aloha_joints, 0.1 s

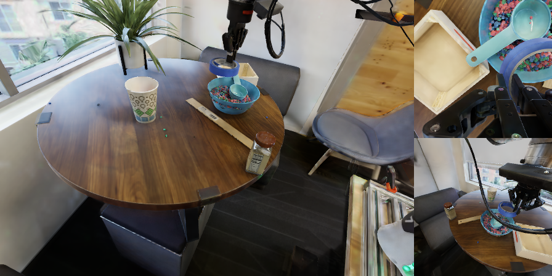R joints 1 27 -17 -75 8 102 -15, 683 -135 139, 1 1 -100, 3 100 1, 13. Camera 414 514 400, 33 -67 -67, -85 -52 10
[0.021, 0.473, -0.295, -1.313, 0.142, 1.784, -0.259, 0.14]

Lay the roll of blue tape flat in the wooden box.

[-0.044, 0.554, -0.302, -1.188, 0.159, 1.731, -0.308, 0.00]
